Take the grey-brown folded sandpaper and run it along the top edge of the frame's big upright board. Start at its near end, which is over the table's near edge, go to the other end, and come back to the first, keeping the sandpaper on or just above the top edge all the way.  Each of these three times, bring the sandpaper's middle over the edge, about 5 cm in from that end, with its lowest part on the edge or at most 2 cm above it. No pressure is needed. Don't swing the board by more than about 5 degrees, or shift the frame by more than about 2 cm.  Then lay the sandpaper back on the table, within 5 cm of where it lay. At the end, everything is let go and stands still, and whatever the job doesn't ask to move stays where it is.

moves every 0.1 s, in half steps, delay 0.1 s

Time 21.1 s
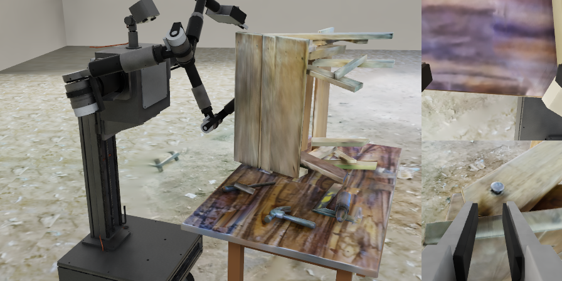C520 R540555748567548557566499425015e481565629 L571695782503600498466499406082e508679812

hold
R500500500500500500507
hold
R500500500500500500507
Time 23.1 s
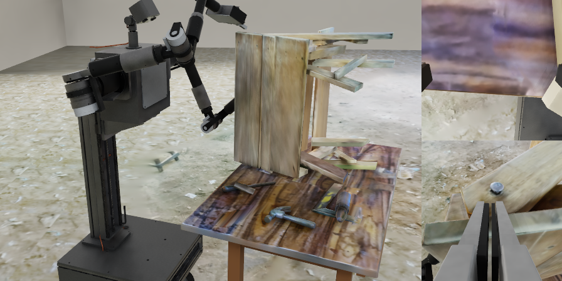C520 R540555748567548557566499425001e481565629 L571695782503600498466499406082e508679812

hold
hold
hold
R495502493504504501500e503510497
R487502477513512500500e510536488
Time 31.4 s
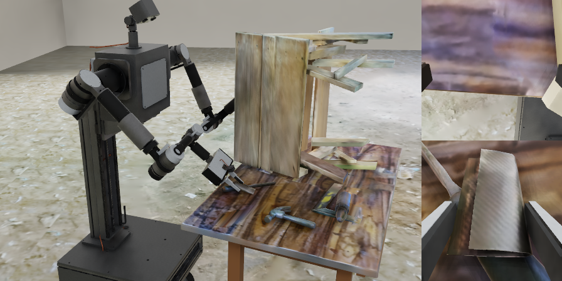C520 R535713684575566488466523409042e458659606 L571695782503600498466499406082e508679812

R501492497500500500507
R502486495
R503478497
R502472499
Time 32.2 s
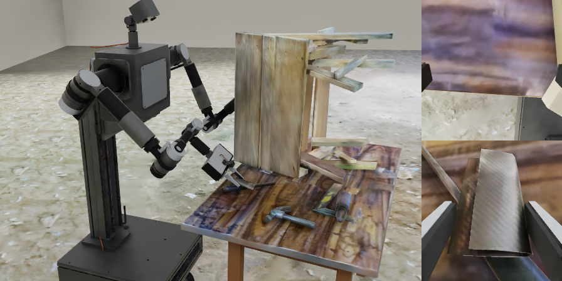C520 R534708683574566488465522409042e460656605 L571695782503600498466499406082e508679812

hold
hold
R511482500e509490501
R544428505499498496500e529466504
R581354513497494492500e553434511
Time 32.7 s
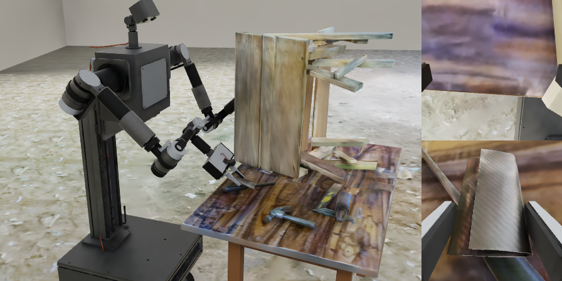C520 R537704683574566487465522409042e462653606 L571695782503600498466499406082e508679812

R601284525500490489500e569400515
R597224539502482487500e578370521
R572178557500474483500e575348530
R531156574497466480500e565330538
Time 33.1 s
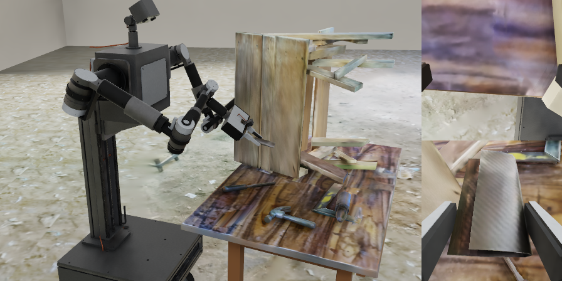C520 R554663688578562494474522406042e474636608 L571695782503600498466499406082e508679812

R508294546499480485500e534398524
R479302552498478484500e523398528
R437228580491460480500e521354541
R405208590489454474500e513342548
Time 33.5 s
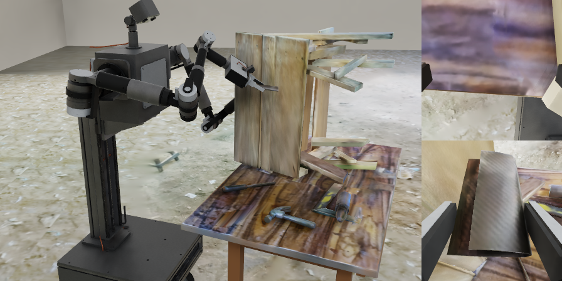C520 R554600703585552512501521402042e484605616 L571695782503600498466499406082e508679812

R392268577489460476500e499366543
R404334558491470482500e493400534
R438404533493482488500e493440522
R475464513498492494500e496478508
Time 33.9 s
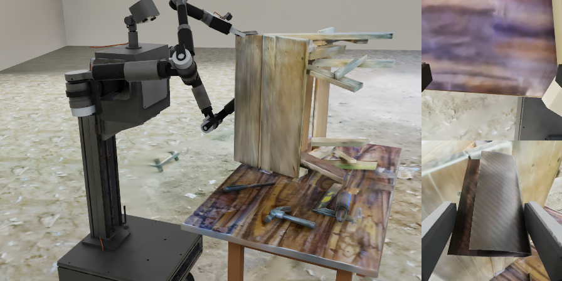C520 R533556718586540532530510405042e484579624 L571695782503600498466499406082e508679812

R497494503
hold
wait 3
R504502516496496501500e499496504
R513510559491482503500e499486515
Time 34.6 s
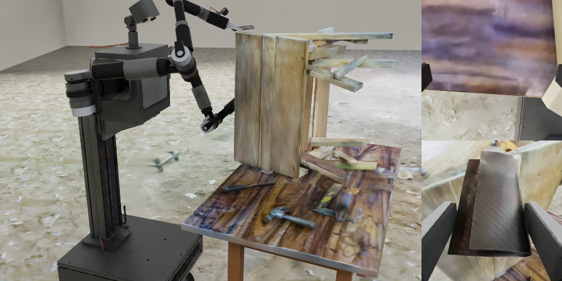C520 R532553720585540534533509406042e484576625 L571695782503600498466499406082e508679812

R521516599488468507500e497480522
R523516611488464507500e496476529
R524512596492470503500e495480527
R517508560496482501500e497486516
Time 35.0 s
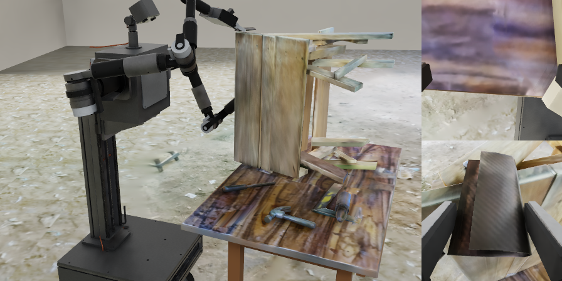C520 R536556740574546549554503416042e483573630 L571695782503600498466499406082e508679812

R507504521498494501500e498494505
hold
hold
hold
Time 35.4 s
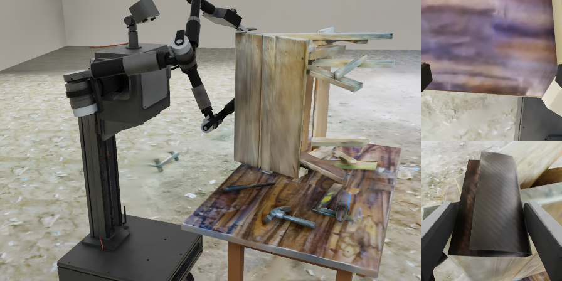C520 R538557745571547552558502419042e483571631 L571695782503600498466499406082e508679812

hold
R528500483e500502487
R602500435499506503500e498500460
R678502370499514503500e495500434
R708504321500520500500e492502420
R686506309499522498500e490502425
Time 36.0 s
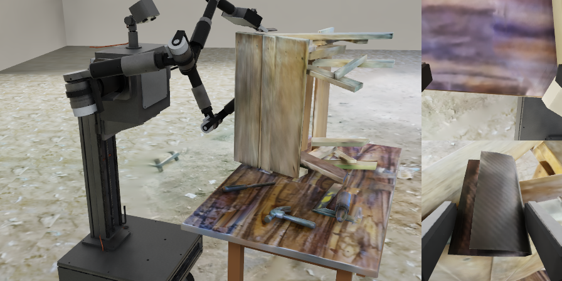C520 R563556727574547548554501416042e482571623 L571695782503600498466499406082e508679812

R618506362499514498500e491500450
R547504441502506499500e496502478
R507502489
hold
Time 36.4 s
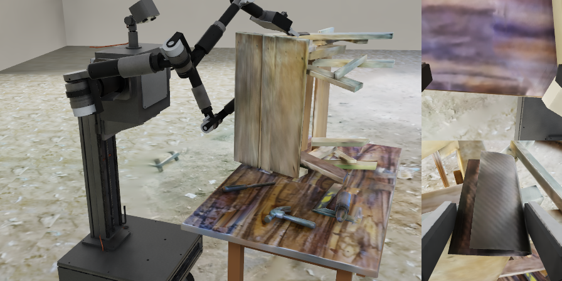C520 R585557703578546541546501411042e481571613 L571695782503600498466499406082e508679812

hold
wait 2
R477498530500496500500e502500510
R411496602500482500500e505502526
R339494667500468500500e509506543
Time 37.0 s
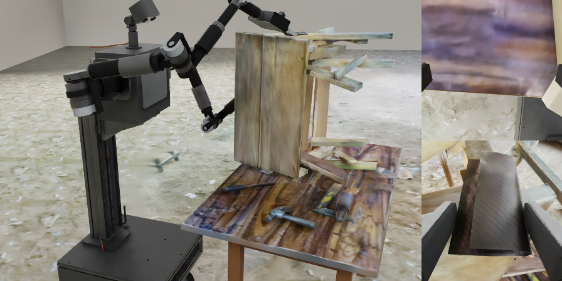C520 R580557709577546544549501413042e481572615 L571695782503600498466499406082e508679812

R299498679500464500500e511508554
R305504649497466499500e508508550
R367504591497478499500e506504534
R448500534500492500500e502502512
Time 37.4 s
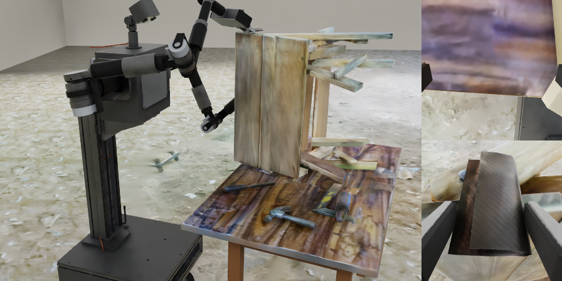C520 R541557743564547561569500427042e483573624 L571695782503600498466499406082e508679812

R491500505
hold
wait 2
R499494492501502496500e496490484
R496478472503506486500e484462449
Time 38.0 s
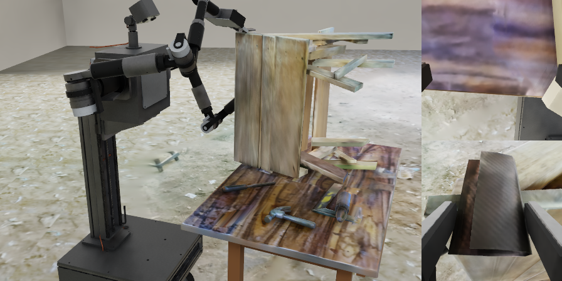C520 R538557745563547562570500428042e482571623 L571695782503600498466499406082e508679812

R487468447505510479500e462426405
R474466427506510475500e434398377
R462482407507510478500e406390364
R454500395508508487500e384394367
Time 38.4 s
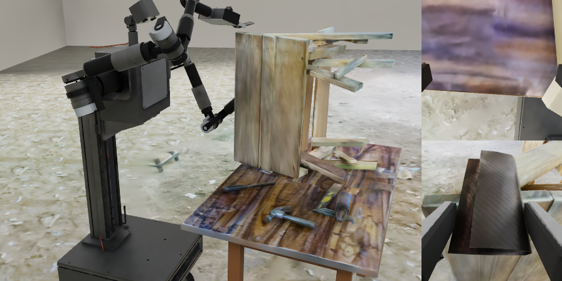C520 R533552733572533560565495424042e472557605 L571695782503600498466499406082e508679812

R454512395508508493500e377412383
R459516411508506497500e392438413
R473512442504504501500e430466447
R493504475e472488480
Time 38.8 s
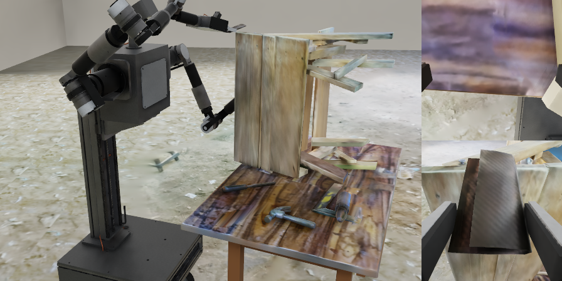C520 R523554715576526560562498422042e451541583 L571695782503600498466499406082e508679812

R499502496
hold
hold
hold
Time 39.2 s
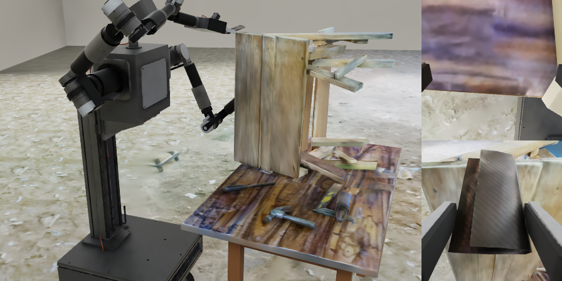C520 R522555713576526559562498421042e448540581 L571695782503600498466499406082e508679812

R510512498e504504501
R536548493500506506500e520514508
R568598488501514515500e541528519
R590646484501518521500e557542528
R601692479498522524500e569556537
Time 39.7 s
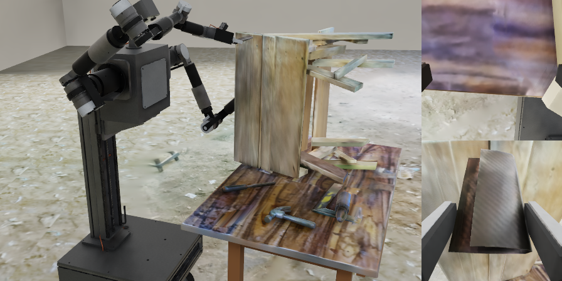C520 R533569711578531554556503417042e454544584 L571695782503600498466499406082e508679812

R597732475494524525500e576570547
R582758475494522524500e577580555
R561774476490520520500e576592562
R535778479486516516500e572600570
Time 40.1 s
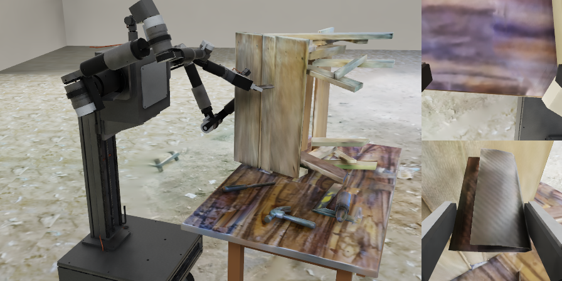C520 R554619705580546538539508408042e469559594 L571695782503600498466499406082e508679812

R510770488487510511500e563604575
R488750496488504509500e552604579
R470728505491498503500e540602577
R459692521494492500500e530596578
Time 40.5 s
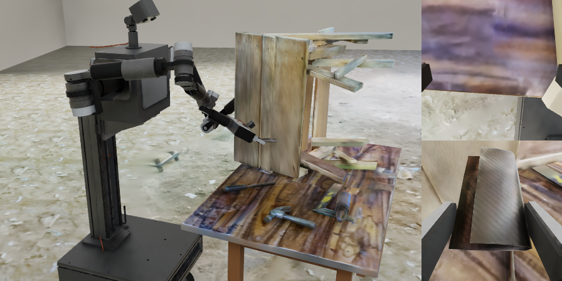C520 R556673702580553528532503405042e481580610 L571695782503600498466499406082e508679812

R449660535496488499500e520584574
R450628539497486499500e511572566
R454596538499486498500e507558555
R463566533499488498500e502542542
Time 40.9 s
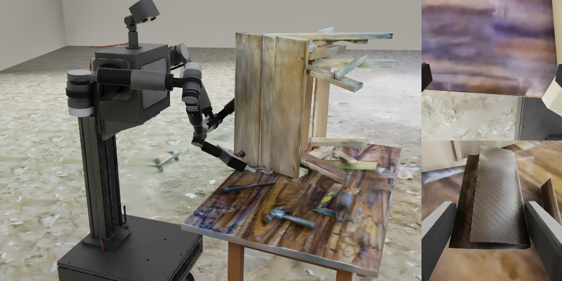C520 R547705708578553534540500408042e486597624 L571695782503600498466499406082e508679812

R476538521500492500500e500524523
R491514510e501510508
hold
hold
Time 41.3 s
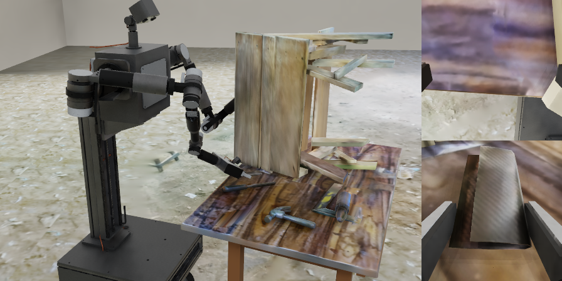C520 R544712712577552537544500410042e486602629 L571695782503600498466499406082e508679812

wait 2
R507504508
R516508515
R519508517e496538482
R519508517e492548473
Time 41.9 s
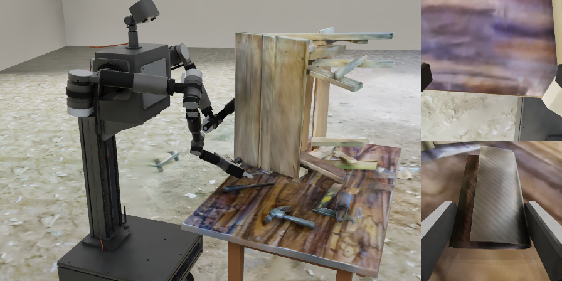C520 R546713714577552537544499410041e486604630 L571695782503600498466499406082e508679812

R518510515
R520508514
R510504509e493536479
R505506507e488546468
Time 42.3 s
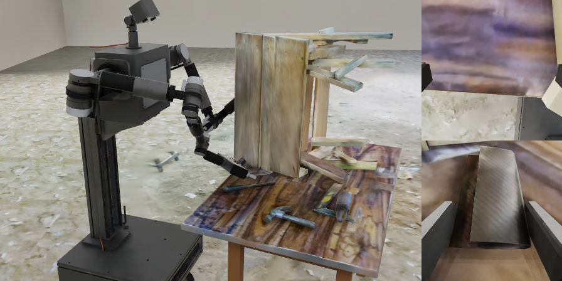C520 R550714717577552537544499410041e485610628 L571695782503600498466499406082e508679812

R507512502
R504514499
R500510500e488536479
R499506498500500500516e489532476
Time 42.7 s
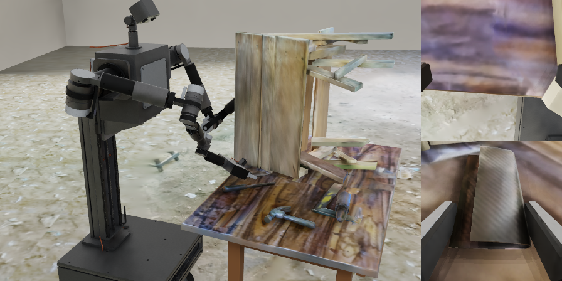C520 R551716718577552538544499410041e483616624 L571695782503600498466499406082e508679812

R499504496500502500516
hold
hold
hold
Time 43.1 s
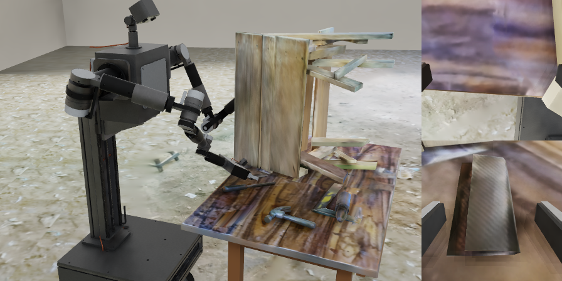C520 R552716717578551536543499410057e482620622 L571695782503600498466499406082e508679812

hold
R496492501
R496482499
R492476496e496504472
R490474495e492510465
R491476493
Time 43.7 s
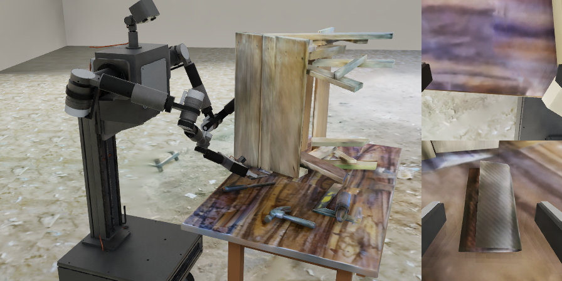C520 R550713717577552537544498410057e482619619 L571695782503600498466499406082e508679812

R491478493
R497488497
Re496508489
Re496510489
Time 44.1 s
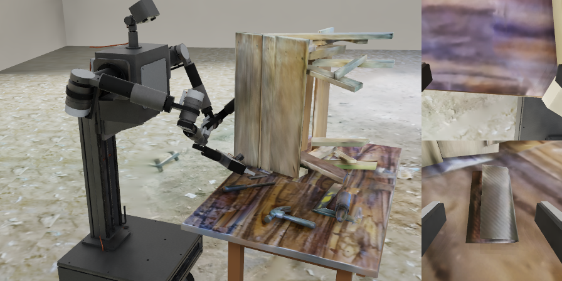C520 R547710717577552537544499410057e482618617 L571695782503600498466499406082e508679812

hold
hold
R491490493e500492489
R469466479e500474470
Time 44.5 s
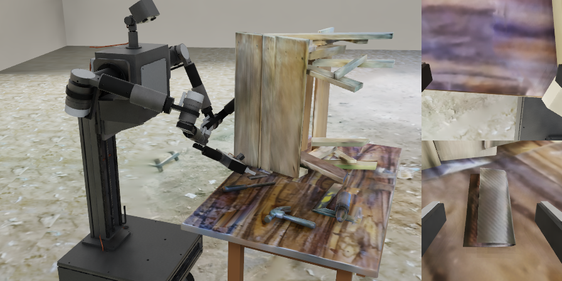C520 R547709716577552537544499410057e481619615 L571695782503600498466499406082e508679812

R445442467e499456451
R433430456e496446442
R436434457e494448447
R458454471e493464464
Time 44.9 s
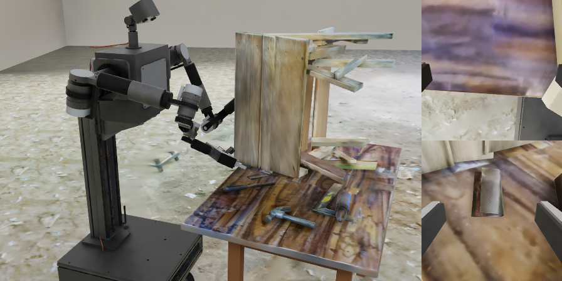C520 R535698709577552537544499410057e481611607 L571695782503600498466499406082e508679812

R485482488e496484484
R497496497
hold
hold
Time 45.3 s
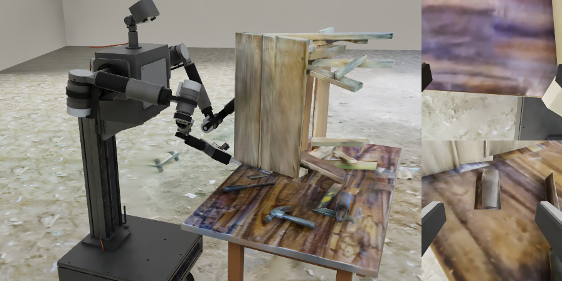C520 R531694707577552537544499410057e481607603 L571695782503600498466499406082e508679812

hold
hold
hold
hold
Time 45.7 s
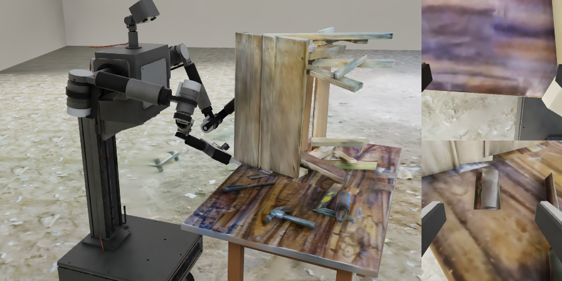C520 R531694707577552537544499410057e481607603 L571695782503600498466499406082e508679812

hold
hold
hold
hold
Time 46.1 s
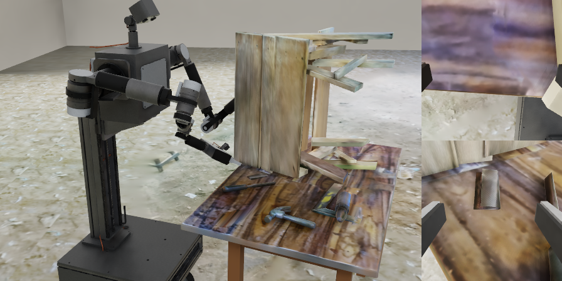C520 R531694707577552537544499410057e481607603 L571695782503600498466499406082e508679812

hold
hold
hold
hold
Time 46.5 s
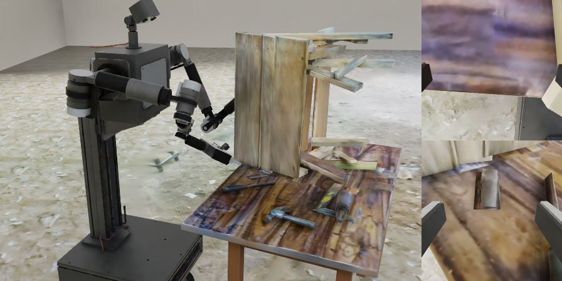C520 R531694707577552537544499410057e481607603 L571695782503600498466499406082e508679812

done
